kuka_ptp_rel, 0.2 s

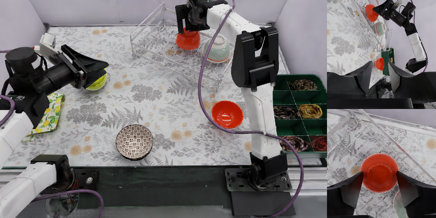R joints 18 139 125 -28 4 5, 599 -119 111, 72 15 -67, 21 -98 1, 74. L joints -2 49 31 2 36 -59, 276 172 239, 76 -61 -22, -6 -41 91, 37. Camera -136 -8 706, 50 0 -87, 0 -100 0

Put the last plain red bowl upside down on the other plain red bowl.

R: PTP_REL {A1 -0.05, A2 0.06, A3 0.16, A4 -0.13, A5 -0.05, A6 -0.01}
R: GRIP(74.3)
L: PTP_REL {A1 0.00, A2 0.00, A3 0.00, A4 0.13, A5 0.00, A6 0.00}
L: GRIP(37.8)
